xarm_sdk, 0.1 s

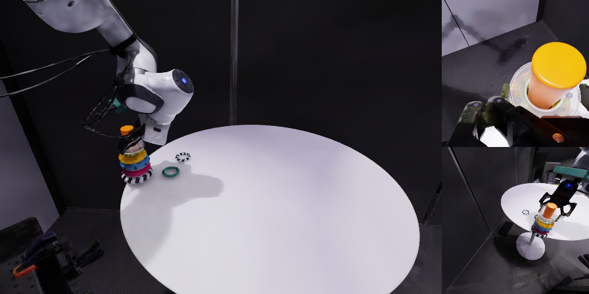R 502 255 124, -21 67 -71, 96 28 -2, 85. Camera 205 -498 539, 59 64 -49, 72 -69 -2
arm.set_servo_cartesian([502.4, 255.0, 123.7, -178.7, -44.6, 105.6])
arm.set_gripper_position(826)

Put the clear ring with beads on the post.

arm.set_servo_cartesian([501.1, 256.7, 122.6, -180.6, -44.7, 106.7])
arm.set_gripper_position(443)
